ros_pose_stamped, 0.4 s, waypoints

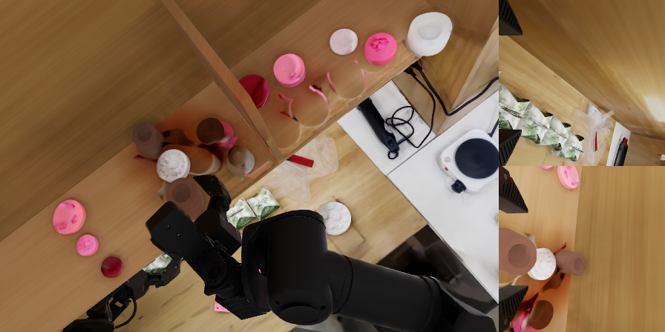R 426 148 549, 46 66 -59, 81 -59 -3, 89. L 375 333 129, 78 -24 -57, -29 -96 0, 108. Camera 319 -164 1309, 22 24 -94, 16 -96 -21
right_pose: {position: {x: 0.4262, y: 0.1484, z: 0.5486}, orientation: {x: -0.796, y: -0.399, z: -0.400, w: 0.216}}
right_gripper: {position: 0.0891}
left_pose: {position: {x: 0.3746, y: 0.3328, z: 0.1288}, orientation: {x: 0.878, y: -0.129, z: 0.456, w: 0.069}}
left_gripper: {position: 0.1078}

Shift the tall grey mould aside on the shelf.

right_pose: {position: {x: 0.4393, y: 0.1691, z: 0.4799}, orientation: {x: -0.795, y: -0.400, z: -0.401, w: 0.216}}
right_gripper: {position: 0.0894}
